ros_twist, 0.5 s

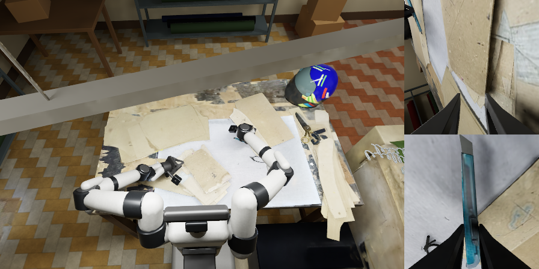R 526 -291 50, 6 -12 -99, 87 -48 11, 16. L 385 94 77, 43 -68 -59, -32 50 -81, 26. Camera -160 -24 1204, 54 0 -84, -4 -100 -2

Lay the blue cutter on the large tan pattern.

right_twist: {linear: {x: 0.096, y: -0.212, z: 0.033}, angular: {x: -0.17, y: -0.47, z: 0.22}}
right_gripper: {position: 0.000}
left_twist: {linear: {x: 0.000, y: 0.000, z: 0.000}, angular: {x: 0.00, y: 0.00, z: 0.00}}
left_gripper: {position: 0.025}
